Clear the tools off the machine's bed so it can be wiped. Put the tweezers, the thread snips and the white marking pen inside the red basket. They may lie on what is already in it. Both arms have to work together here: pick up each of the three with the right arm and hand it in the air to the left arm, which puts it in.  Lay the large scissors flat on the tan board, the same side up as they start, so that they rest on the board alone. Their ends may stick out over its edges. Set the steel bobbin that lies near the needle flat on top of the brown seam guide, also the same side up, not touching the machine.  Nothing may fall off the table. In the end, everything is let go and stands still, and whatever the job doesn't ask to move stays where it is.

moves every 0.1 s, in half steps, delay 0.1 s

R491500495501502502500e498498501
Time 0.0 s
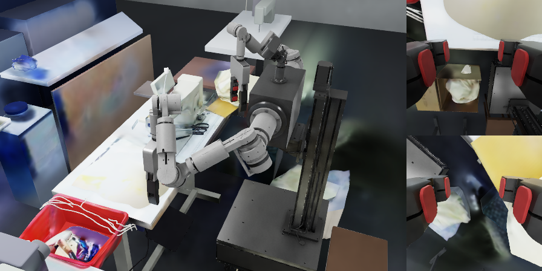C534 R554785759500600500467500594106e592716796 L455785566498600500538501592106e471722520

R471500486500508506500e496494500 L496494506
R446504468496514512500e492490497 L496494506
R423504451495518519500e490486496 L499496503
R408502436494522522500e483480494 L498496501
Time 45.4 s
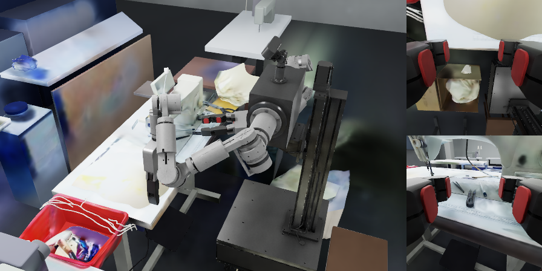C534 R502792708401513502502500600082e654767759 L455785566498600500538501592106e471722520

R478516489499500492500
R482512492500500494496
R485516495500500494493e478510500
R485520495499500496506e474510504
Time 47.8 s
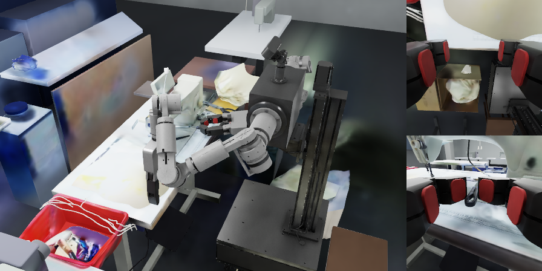C534 R497790706401512502502501600003e648770759 L455785566498600500538501592106e471722520

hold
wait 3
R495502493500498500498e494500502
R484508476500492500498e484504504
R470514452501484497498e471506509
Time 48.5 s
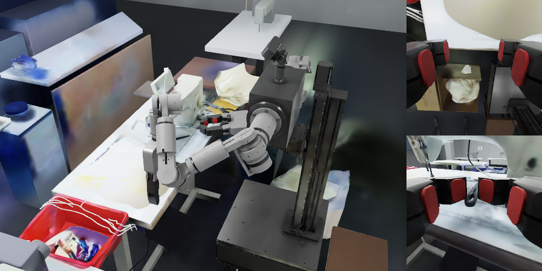C534 R496790706401512502502500600003e647770760 L455785566498600500538501592106e471722520

R457520429501476497498e458506513
R449522415501472497498e446506515
R448522402500466496498e435504520
R452520394502462495498e428500524
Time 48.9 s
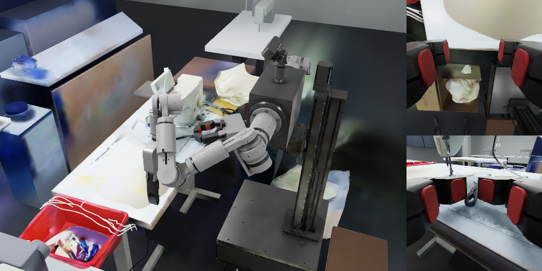C534 R487795689403515482482500598003e637771763 L455785566498600500538501592106e471722520

R455510391502460495498e421494523
R461500395500458496498e417490524
R471488400500458496498e418482526
R483478408501460497498e419476524
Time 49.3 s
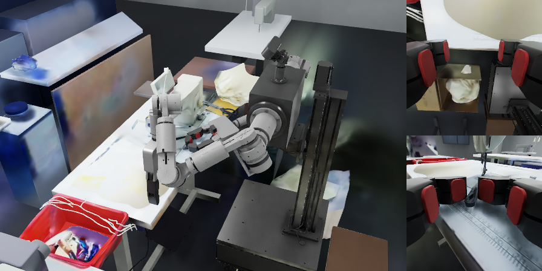C534 R479798666413519454453500588003e621769768 L455785566498600500538501592106e471722520

R491466418499462498498e423472524
R500458429500464500498e429468522
R507454441498466501498e440468517
R515456451501470502498e448468516
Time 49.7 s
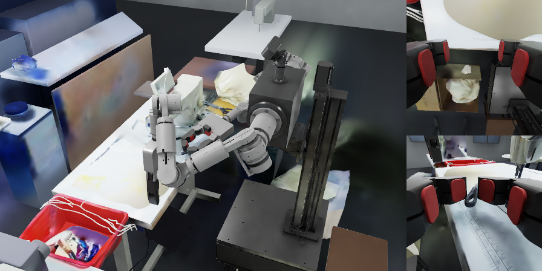C534 R478792650427519434433501574003e606764772 L455785566498600500538501592106e471722520

R512456465497476499498e458472513
R512468476500482500498e469478508
R507478486500490500498e483486505
R503492497e494494502
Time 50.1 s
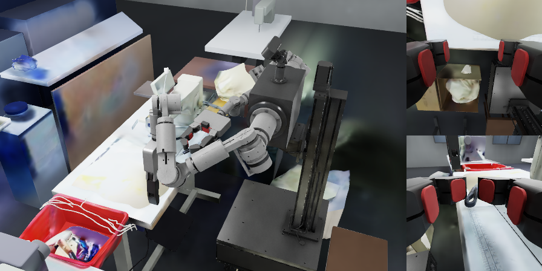C534 R481784642441519421420501560003e597758775 L455785566498600500538501592106e471722520

hold
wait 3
Le500500500
L499500503502504499500e500502500
L498500507502506499500e501502502
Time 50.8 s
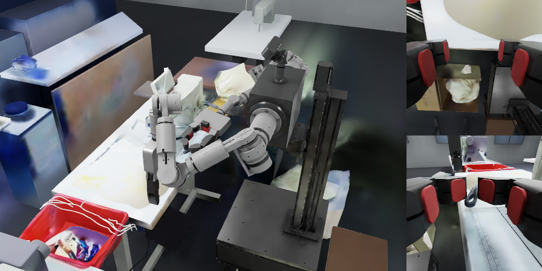C534 R481783642442519421419501559003e596758775 L455785566498600500539500592106e471722520

L500500511503510497500e500502504
L500500515505514496500e500504506
L497498520507516497500e500506506
L498498522507518497500e500506506
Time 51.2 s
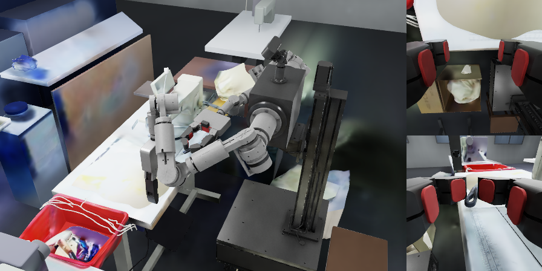C534 R481783642442519421419501559003e596758775 L455785569500600503546497589106e471722521

L499498524509522494500e499506509
L498498529510524494500e500506511
L497498531511526496500e500508511
L497498531514528497500e500508511
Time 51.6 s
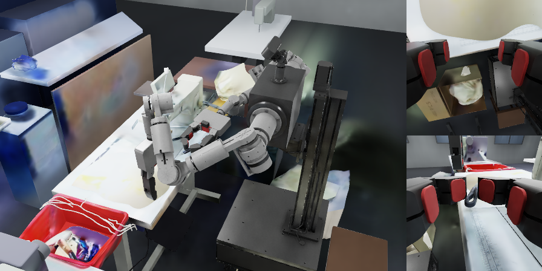C534 R481783642442519421419501559003e596758775 L454785574505599510560489579106e471724523

L498498533514528497500e501510513
L500496537516530496500e500508515
L500496539517532495500e501508514
L500496539518534497500e501508514
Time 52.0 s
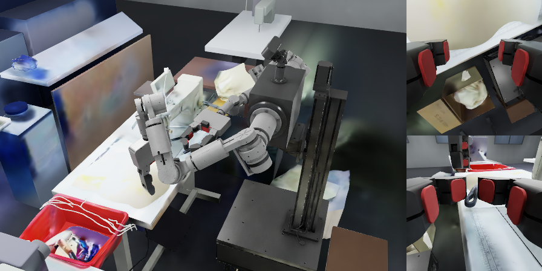C534 R481783642442519421419501559003e596758775 L454784582511598519575479563106e471725525

L502496538519534499500e501510514
L503496540521534498500e502510516
L504496542522536500500e502510516
L504496542524536501500e502510516
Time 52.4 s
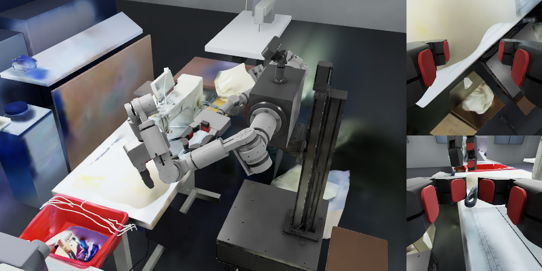C534 R481783642442519421419501559003e596758775 L454783590519594529588471538106e471727529

L505494541524534501500e503512518
L507494540524534501500e503510518
L507494540525534503500e502510516
L507494540527532504500e504512516
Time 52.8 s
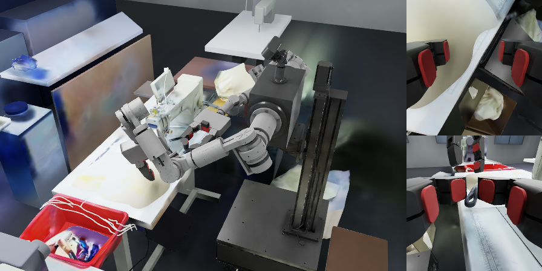C534 R481783642442519421419501559003e596758775 L456782599527588539594467508106e472729533

L509496539527532504500e504512516
L511496539526532507500e505510517
L510494537526530507500e504510516
L512494536528528506500e504510516
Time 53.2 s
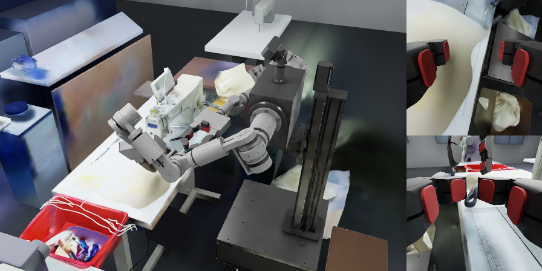C534 R481783642442519421419501559003e596758775 L458781607535580549594472479106e473731536

L511494534526526507500e504510516
L513494532524524507500e504508516
L513494532524522507500e503508514
L512496530524520506500e505508513
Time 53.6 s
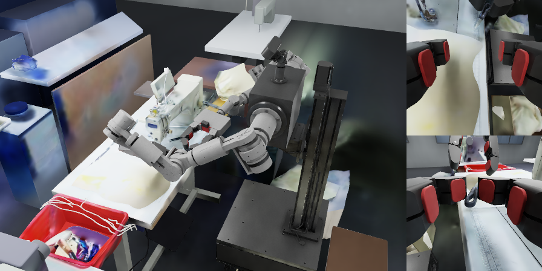C534 R481783642442519421419501559003e596758775 L460780613540573556590481460106e473733539

L512494525522518506500e503506512
L511494523520516507500e504506511
L511496522519514505500e504506509
L509496518517512504500e503504507
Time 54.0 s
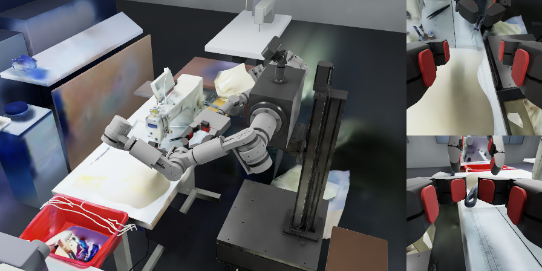C534 R481783642442519421419501559003e596758775 L463778619545565561584494446106e474734542

L508498514513510506500e501502508
L505498513510508504500e502502506
L506498509508506503500e501500504
L502498506505504502500e501500502
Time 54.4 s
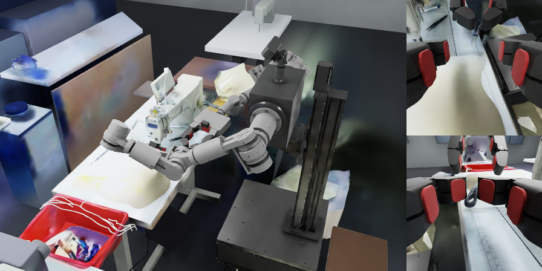C534 R481783642442519421419501559003e596758775 L465778623548560564579502439106e475735543

Le500498500
hold
hold
hold
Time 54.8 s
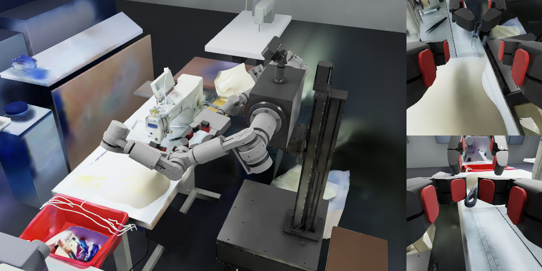C534 R481783642442519421419501559003e596758775 L465778623548559564578503438106e475736544

hold
L511514517e508518510
L538542554e529554534
L561554579e545576549
L555540568e540560540
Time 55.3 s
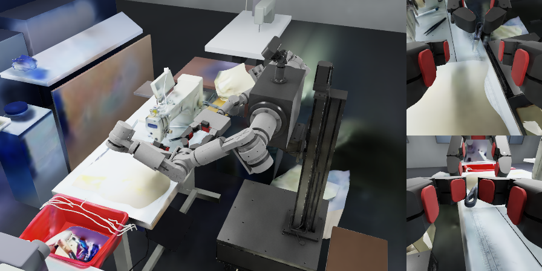C534 R481783642442519421419501559003e596758775 L470783631548559565578504438106e478741547

L524518529e518524519
L507504506
hold
hold
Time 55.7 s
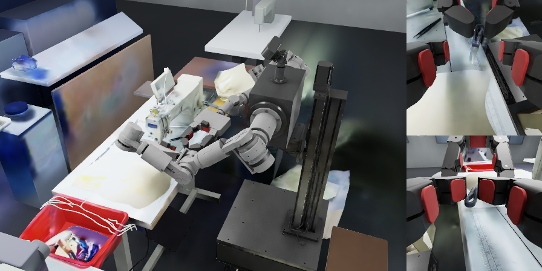C534 R481783642442519421419501559003e596758775 L475787637549559564578504438106e483748552

hold
L500502500500500500460
L500502500499498498460
L501500502499498498460
L500500500500500500460
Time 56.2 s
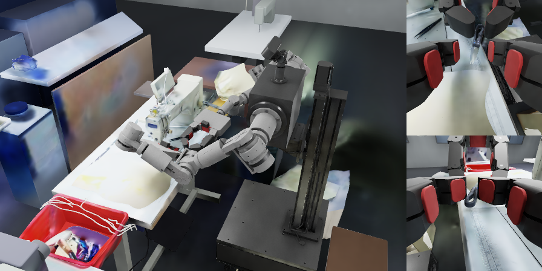C534 R481783642442519421419501559003e596758775 L475787637549559564578503438050e483748552

L500500500500500500477
L500500500500500500477
R505500507501500502540
R510500515501502502540
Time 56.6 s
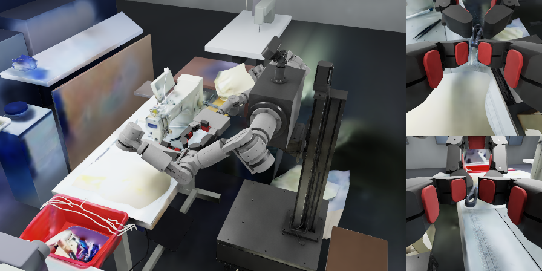C534 R480782642442518421419501559014e597758775 L476787638549559565578504438003e483748552

R514500520500502500540 L496502495
R518502523500500500540 L494500491
R518500523500500500540 L492500490
R510502513502500499524 L496500495
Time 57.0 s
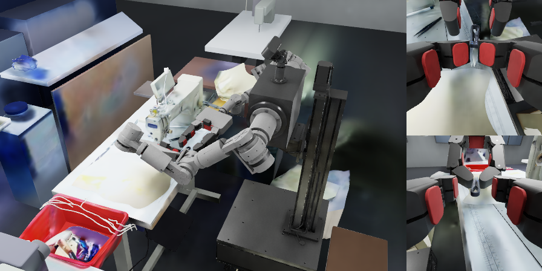C534 R484783647441519421420500560090e601758778 L474787636548559564579503438002e482748551

R506498509500500500508 L492494490
R506496510 L487490484
R508496510 L486488482
R506496510 L489490483e489488477
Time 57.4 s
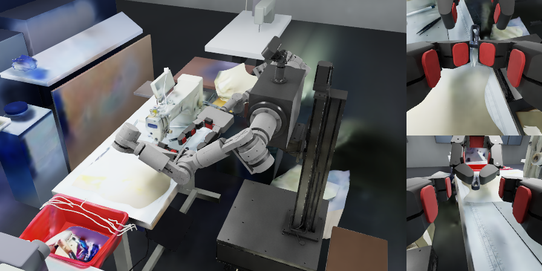C534 R485782649441519421420500560106e603757779 L472786633548559564579503438002e481746550

R506496510 L490492487e489488477
R505498507 L493494492
R504468505 L489466487
R507436506 L485434478
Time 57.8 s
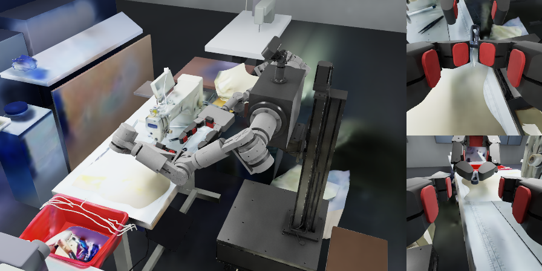C534 R487781650441519421420501560106e605755781 L470784630549559564579503438002e479743546

R500458506 L490454487
R497490503 L497488497
hold
hold
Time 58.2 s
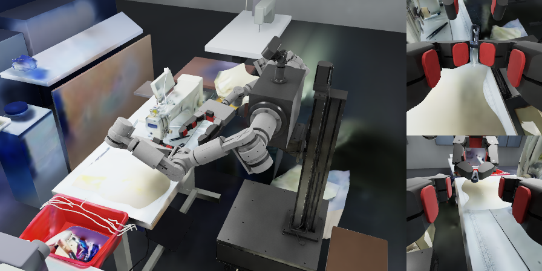C534 R486772652441518421420499560106e603750785 L468776628548559565579504438002e476738545

hold
L477504496500490500498e502504495
L412518483496464500498e507518480
L327536450490430497498e514530460
L259544391488400496498e523542444
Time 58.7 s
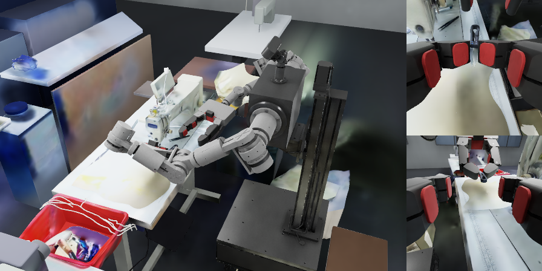C534 R486772652441518421420500560106e603750785 L461778627541560569585503447002e477740544

L221544312487378494498e532550435
L335526365492426497498e521528461
L350520323495424498498e522526463
L308512211496388500498e535536447
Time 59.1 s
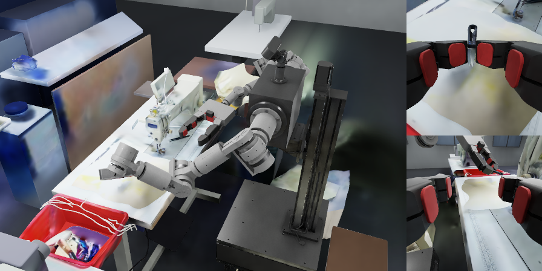C534 R486772652441518421420500560106e603750785 L409786595484565574597498522002e482748531

L381508293496426500498e523522465
L427498301498438501498e519516471
L431486256499424503498e523518467
L458488302499442503498e519514473
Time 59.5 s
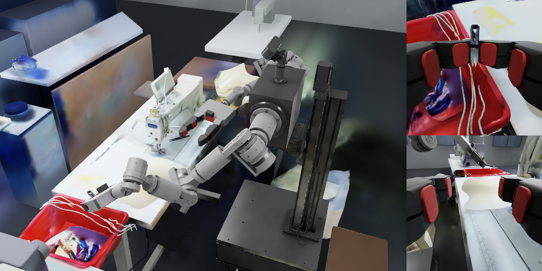C534 R486772652441518421420500560106e603750785 L383785545444566550567500575002e487753524

L488494427501480502498e507504491
L497500488
hold
hold
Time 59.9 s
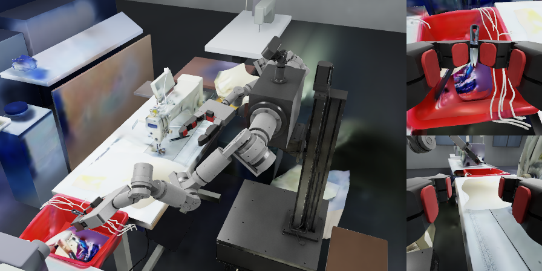C534 R486772652441518421420500560106e603750785 L380784527436566539552500585002e490755521

hold
L497536508e514518509
L496622523501502502498e548558528
L510688524e575580541
L522668513499498496498e567564534
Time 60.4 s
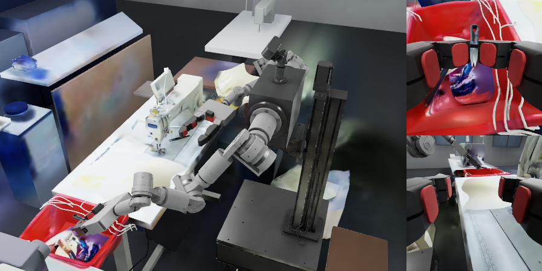C534 R486772652441518421420500560106e603750785 L379801531435565540553501585002e495761524

L513578501e531526513
L500514500
hold
hold
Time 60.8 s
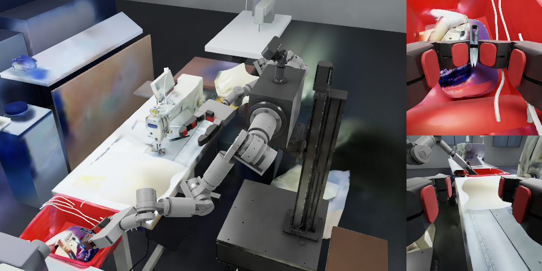C534 R486772652441518421420500560106e603750785 L381817531436566539552500585002e502768528

hold
hold
L501512502
L501524502
L500518500
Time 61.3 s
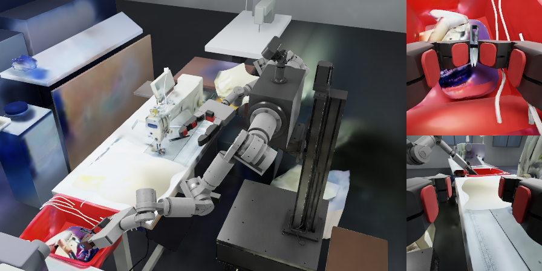C534 R486772652441518421420500560106e603750785 L381817531436566539552501585002e502768528

L502516499
L500518500
L500510500501502502540
L502500499499504503540
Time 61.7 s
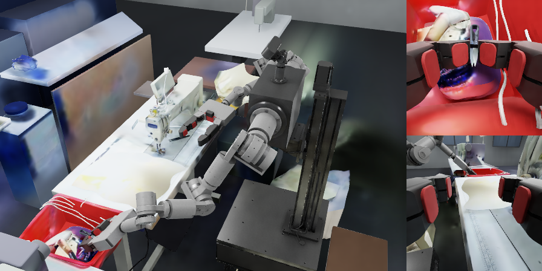C534 R486772652441518421420500560106e603750785 L380820531435565539551500586002e503769529

L502494499498502501538
L502490499497502499513
L502466499
L503444501
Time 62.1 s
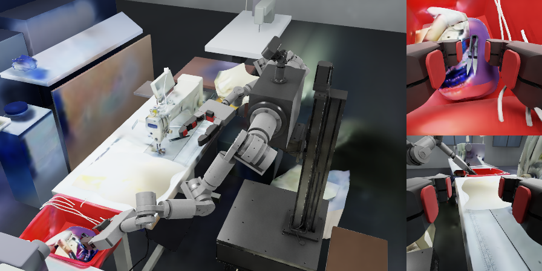C534 R486772652441518421420500560106e603750785 L381818532436566540553500585060e502768528

L500418500500500500504
L500400500500498500505
L499392498500498500515
L500394500500500500518
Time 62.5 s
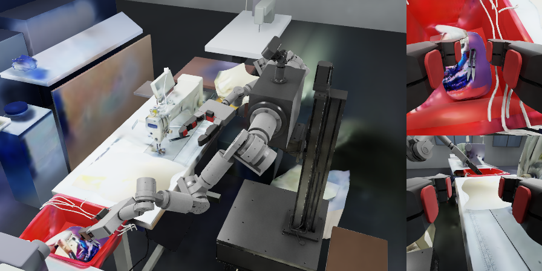C534 R486772652441518421420500560106e603750785 L382801532436566540553500585069e497763527

L498392501500500500520
L499394498502500499515
L500412500501500502513
L500432500501500502508
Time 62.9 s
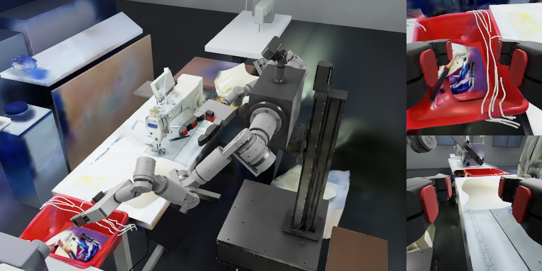C534 R486772652441518421420500560106e603750785 L382781532437566540553500585098e488754523

L500466500
L498490501
L500498500
hold
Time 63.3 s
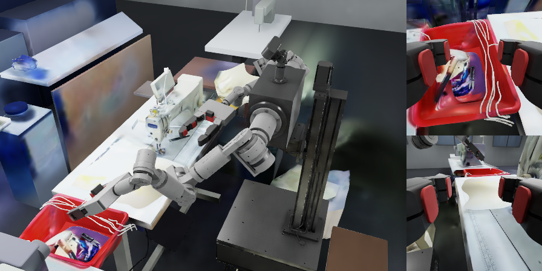C534 R486772652441518421420500560106e603750785 L381772532436565540553500585106e485749522

hold
R495510509500504500500e504502500
R478532530501516497500e521518494
R461554559500530496500e545536484
R457568588500542500500e567546478
R464568609499548503500e581546472
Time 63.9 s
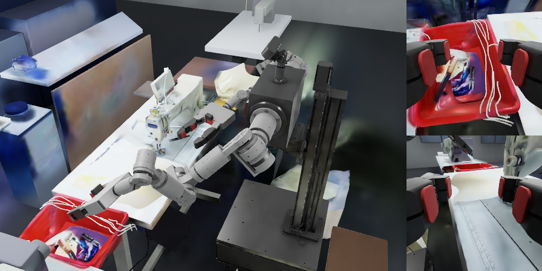C534 R483780658433520429427502569106e607754783 L381772532436565540553500585106e485749522

R483560619497548503500e591542468
R505540614498544507500e590528471
R517520603498538507500e578516475
R523506579498530507500e567510478
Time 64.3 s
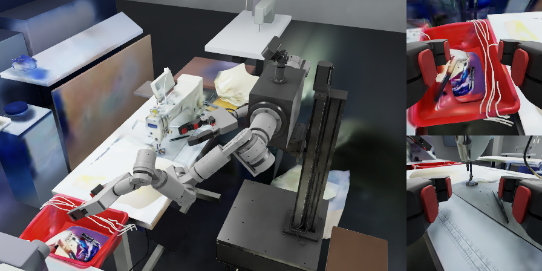C534 R478791684410516459459501591106e627763776 L381772532436565540553500585106e485749522

R518502546498518505500e542506486
R509498518499506503500e516500496
R503500503
hold
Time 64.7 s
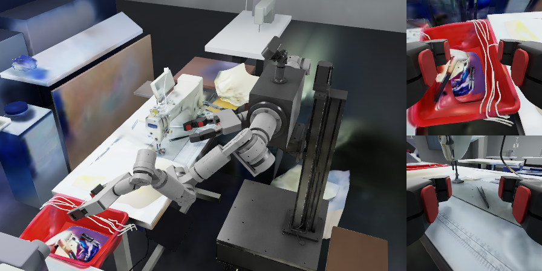C534 R482793693406513469469501595106e635764774 L381772532436565540553500585106e485749522

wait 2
R490504506501500497460
R480510510502500495460
R478512511502500495487
R478510511502500495500
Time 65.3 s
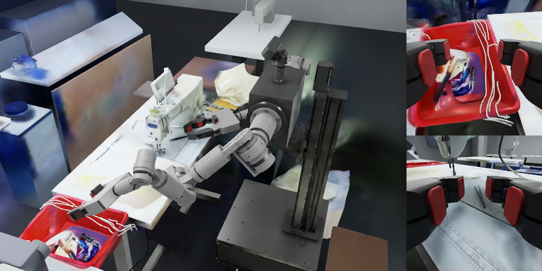C534 R479794694406515469469500595049e634764773 L381772532436565540553500585106e485749522

R480514510502500495510
R482518509
R484518509501500497507
R491510504e481492512
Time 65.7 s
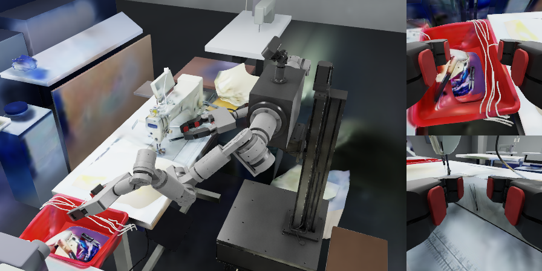C534 R475796697407518469469500595058e631765773 L381772532436565540553500585106e485749522

R496512500e486496508
R493514503500500500505
R497512499
R499504498500500500460
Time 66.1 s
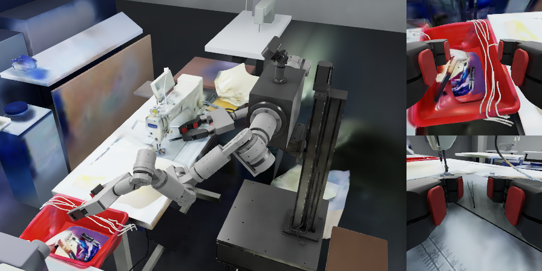C534 R473798697407519469469500595053e629765774 L381772532436565540553500585106e485749522

R500500500502500499460
R501500502502500499495
R499500503500500500492
hold
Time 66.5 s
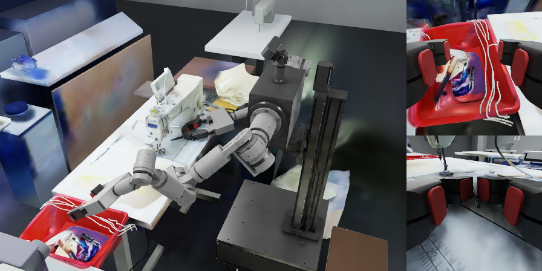C534 R473799698407519470469499595003e629765774 L381772532436565540553500585106e485749522

hold
hold
R502482499498500505498
R502464499497500510498
